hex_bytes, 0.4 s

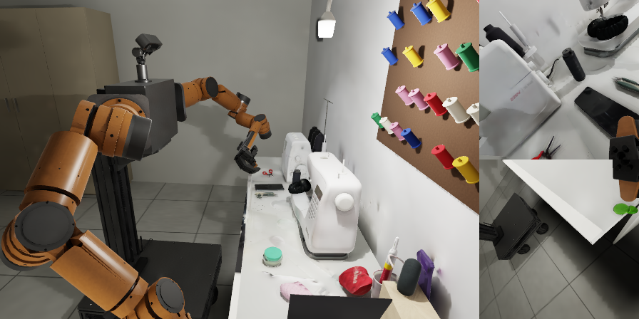R 17 698 340, 3 86 52, 7 -52 85, 45, tips -95 -75 148, -99 -119 152, -76 -138 150, -38 -90 42, -19 -109 35. L 89 590 1476, 67 74 -4, -5 0 -100, 44, tips -97 76 147, -100 121 152, -75 138 149, -37 91 42, -19 109 34. Camera 715, 0 34 94, 100 0 0

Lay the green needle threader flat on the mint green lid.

8097E28D149380D7F5BF67FE7ED7EE8328427EC82F8447ED800800800800800800800800800800800800B66800800800800800800800800800800800800800800800
